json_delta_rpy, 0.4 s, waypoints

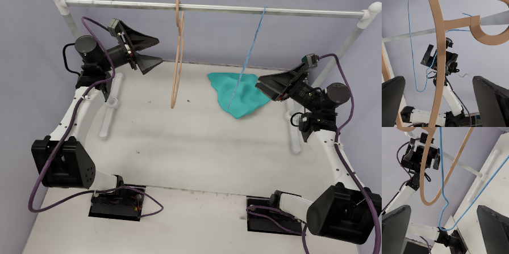R 328 -169 372, 54 83 12, 47 -19 -86, 81. L 383 167 411, 56 -83 8, -16 -1 99, 82. Camera -105 25 856, 46 2 -89, 9 -100 2

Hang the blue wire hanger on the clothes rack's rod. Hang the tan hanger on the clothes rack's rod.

{"right": {"position": {"x": -32.1, "y": -11.7, "z": 1.0}, "rotation": {"roll": -0.4, "pitch": -0.9, "yaw": 1.3}, "grip": 1.00}, "left": {"position": {"x": -32.1, "y": 11.8, "z": 0.7}, "rotation": {"roll": 0.0, "pitch": -0.8, "yaw": -1.1}, "grip": 1.00}}
